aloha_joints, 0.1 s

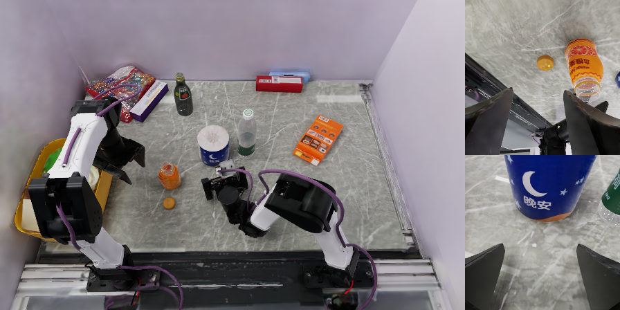R joints 61 121 42 63 43 8, 313 32 34, 94 28 -20, 30 -95 7, 86. L joints 2 93 82 -80 -1 -59, 265 286 154, -1 1 -100, 88 -48 -2, 62. Camera -185 19 961, 53 -2 -85, -2 -100 2
[0.037, 1.628, 1.425, -1.389, -0.019, -1.037, 0.72, 1.070, 2.115, 0.739, 1.091, 0.756, 0.131, 1.00]

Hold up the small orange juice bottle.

[0.037, 1.628, 1.425, -1.389, -0.019, -1.037, 0.71, 1.138, 2.088, 0.729, 1.213, 0.683, 0.085, 1.00]
